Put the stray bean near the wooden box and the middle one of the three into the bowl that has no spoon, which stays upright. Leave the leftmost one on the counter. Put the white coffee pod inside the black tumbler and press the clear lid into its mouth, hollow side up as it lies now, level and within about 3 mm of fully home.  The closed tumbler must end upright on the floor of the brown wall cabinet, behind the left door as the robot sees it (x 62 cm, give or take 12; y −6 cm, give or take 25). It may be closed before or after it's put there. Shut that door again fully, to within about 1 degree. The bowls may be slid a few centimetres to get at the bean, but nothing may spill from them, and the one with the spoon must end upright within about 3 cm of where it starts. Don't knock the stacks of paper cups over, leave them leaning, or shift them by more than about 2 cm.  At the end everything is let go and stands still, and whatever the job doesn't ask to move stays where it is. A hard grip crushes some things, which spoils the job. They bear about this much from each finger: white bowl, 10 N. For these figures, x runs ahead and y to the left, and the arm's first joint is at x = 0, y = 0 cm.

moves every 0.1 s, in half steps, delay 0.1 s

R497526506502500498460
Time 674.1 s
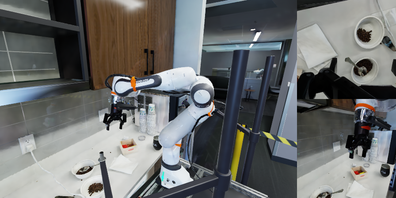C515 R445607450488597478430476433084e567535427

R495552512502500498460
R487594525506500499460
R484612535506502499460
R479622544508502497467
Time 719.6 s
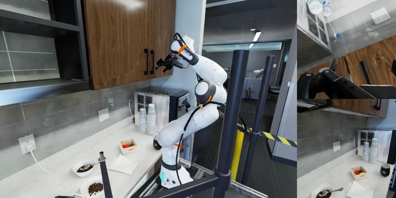C515 R520517556440568542427474437084e582543434

R490362523528472499500
R483370524528474497500
R475406526524480496500
R469434527520486498500
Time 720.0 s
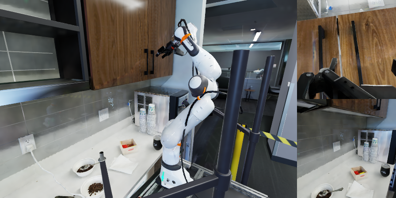C515 R518491561432560542441490420084e577537450

R465468527516490498500
R465480525512494497500
R480492514506498499500
R493494505
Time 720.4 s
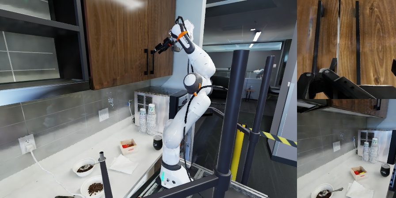C515 R511484566430557543447500415084e573535457

R504496498
R502496496
R498498498
hold
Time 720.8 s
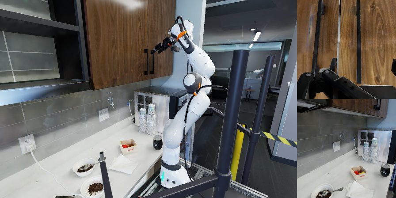C515 R511484566430556544447500415084e572535457

hold
hold
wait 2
R483512510500500500460
R466526519500500500460
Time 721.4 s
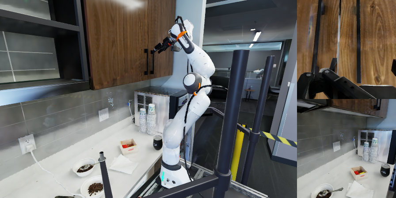C515 R510484566430557544447500415082e572535457

R442546536500500500460
R432554541500500500466
R440548538502500502475
R453534529502500502484
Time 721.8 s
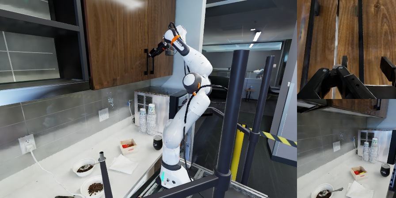C515 R499493572430557544447500415049e572535457

R472522517500500502493
R479516512
R487506507
R494502503
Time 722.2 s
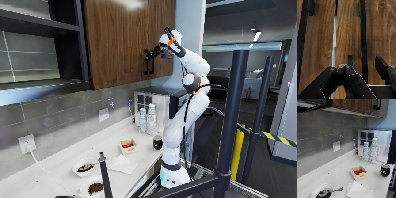C515 R493498576430557544447500415038e571535458

hold
hold
hold
R500500500500498500462
R500500500500498500462
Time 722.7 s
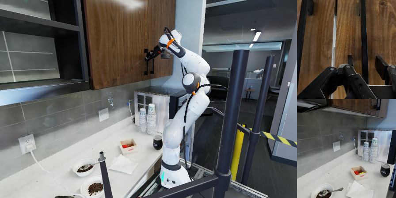C515 R493498576430556544447500415036e571534458

R500500500500500500465
R500500498500500500474
R517500488500504500483
R535500475500508500489
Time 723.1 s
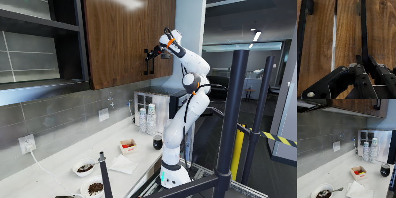C515 R493498576430556544447500415011e572535457

R563502454500516500489
R576500441502520500489
R588500426502524500490
R591500419502526500490
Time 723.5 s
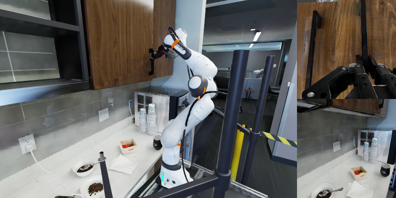C515 R506498567435556551438500422011e578538446

R589500410500526498490
R588500406500526498490
R580500404500526500490
R576500403502526500490
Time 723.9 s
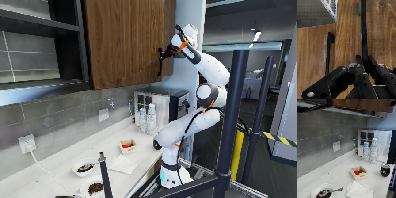C515 R524498548446557562425500434011e583546426

R570500399502528500490
R567500396502528500490
R561500392500528500490
R557500389500526500490
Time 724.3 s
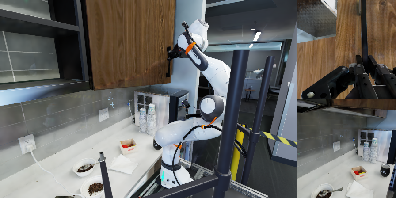C515 R538498526458556572414500450011e582555407

R551500389500526500490
R548500386500526498490
R542500384500526498490
R538500381500526498490
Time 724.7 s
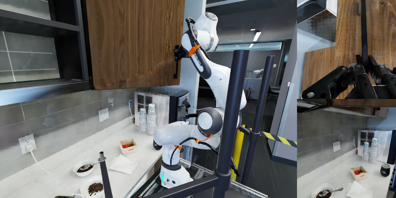C515 R548498502472556578406500467011e576565393

R530500380500526500490
R526500378500526500490
R520500377500526500490
R516500377500526500490
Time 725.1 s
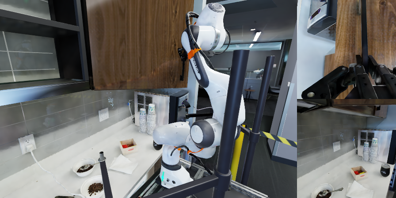C515 R553498476487556582401500485011e567572383

R508500376498526500490
R504500376498526500490
R498500375498528500490
R494500375500528498490
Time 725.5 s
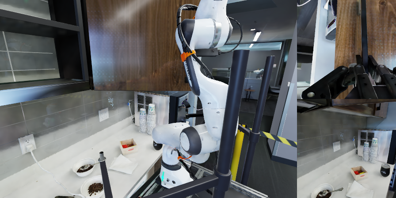C515 R553498447504556583400500505011e555575376

R488500378498526498490
R484500382498524500490
R484500402498520502490
R486500418498518500490
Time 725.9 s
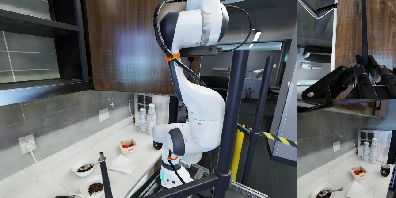C515 R550498426517555582402500521011e544574375

R491500447498512500490
R496500463496510500490
R504500484
R507500495
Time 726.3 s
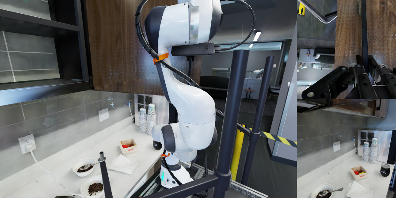C515 R546498415524556579404500529011e538571375

R508500501
R508500501
R508500501
R508500499
R508500499
R508500499
R508500499500500500540
R508500499500500500540
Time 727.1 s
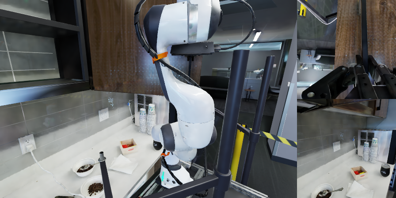C515 R546498415524556579404500529011e537570376

R501488486500500500540
R488478475500500500540
R482472460498500502540
R484472454498500502540
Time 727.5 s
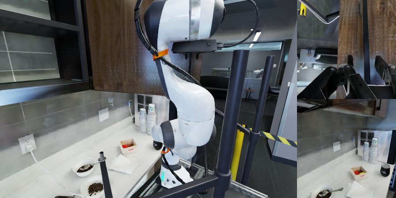C515 R546495412524556579404500529042e537567378

R494490459494488495538
R503508466491478491529
R525536474483466486521
R537550476480458482512
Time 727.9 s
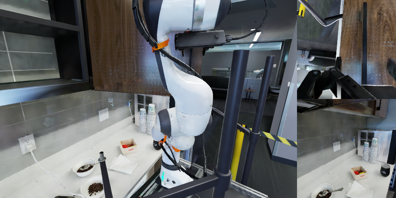C515 R546495404518560578402506518076e536558383

R554564485474456479500
R563570492470458479500
R571570513464462478500
R574562525462464478500
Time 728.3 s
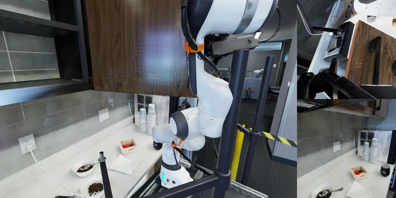C515 R558509401504573568404521484084e550560384

R578554542462466478500
R580546548464468478500
R578538562470468483500
R575534572471466485500
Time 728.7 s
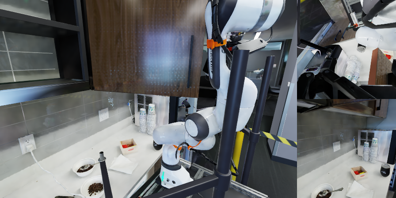C515 R574520410502589546416526453084e565561388

R567528593471466493500
R561524609470466499500
R556526624471462505500
R554532624477458508500
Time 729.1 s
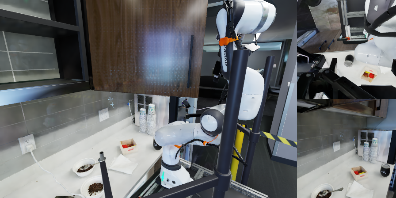C515 R588525430496597526432516428084e582562400

R552540626482470502500
R548544627486482497500
R535544630489494485500
R527542633492502479500
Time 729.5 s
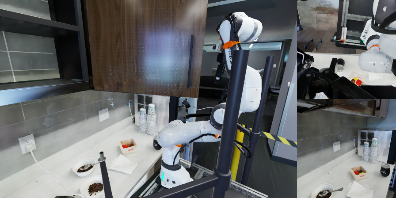C515 R599533457492599510448505415084e596564415

R516542636497508472500
R508542640501510470500
R496544638505510470500
R486544637509512473500
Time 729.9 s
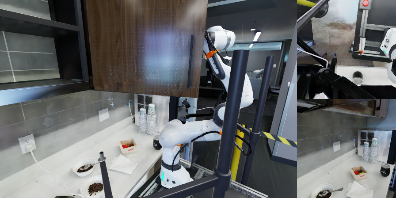C515 R602542485512599508445513418084e602566425

R472544636515514475500e512508519
R465546633518514478500e508504519
R451550628522516482500
R443550623526516484500
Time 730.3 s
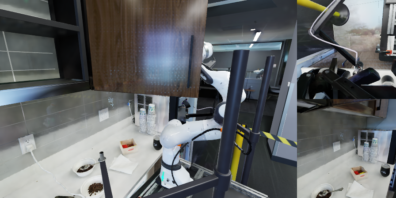C515 R596551513530594515440531426084e604568431

R428554619527514489500
R422556613529514493500
R413560602532514499500
R408562593534512501500e501496514
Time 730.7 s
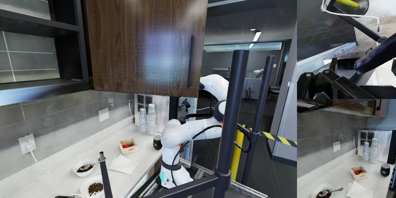C515 R581562537540587530436549441084e606568437

R401568583534512505500e499496510
R400572576535514508500
R399580564535514514500
R396590556532514517500
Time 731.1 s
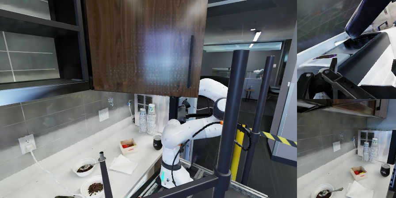C515 R560575554540579547429559462084e606568441

R405604541530518523500
R413608529527522527500e497494512
R423620510523528530500e494488503
R432626497519532534500
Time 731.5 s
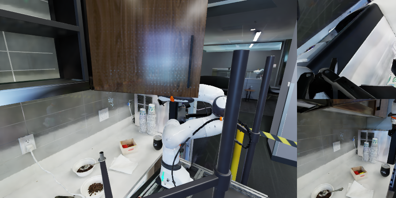C515 R541597562534574558415551485084e607569446

R436630479515536534500
R437630472511540535500
R434622455509546531500e466448543
R433616447507550529500e450434553
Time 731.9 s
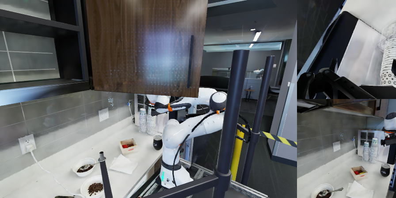C515 R526626556532577555405525519084e603563453

R437608427506554525500
R440600420502556522500
R445588408502558518500
R449580404502560516500
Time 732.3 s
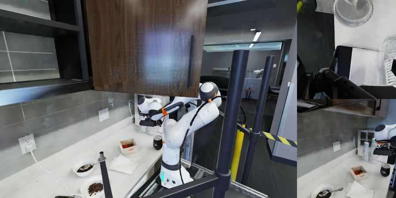C515 R515645542538581545415510552084e593552463

R464568414505552513500
R479562428503544508500e425454529
R495550451503532506500e445466511
R497538468504522504500
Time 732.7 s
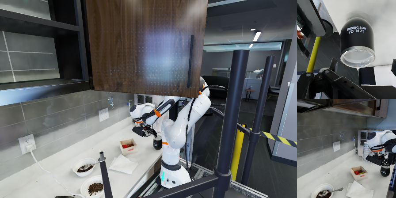C515 R509659525546583533439502580084e578543473

R499520486502512504500
R501508494
hold
hold
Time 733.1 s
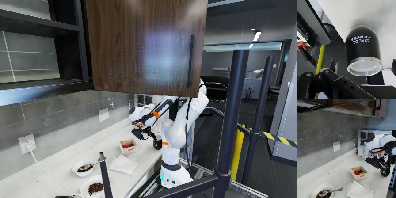C515 R509662523546583532443500582084e574540474

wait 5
R507500515500504500500
R515500532500506500500
R516500540500506500500
R513502533500506498500
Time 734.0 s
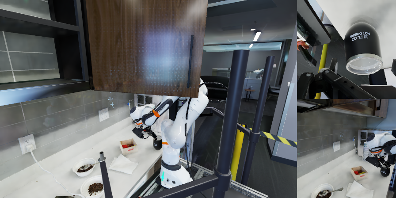C515 R511662527546584529446500584084e574540474

R506502517e482488498
R499500508
hold
hold
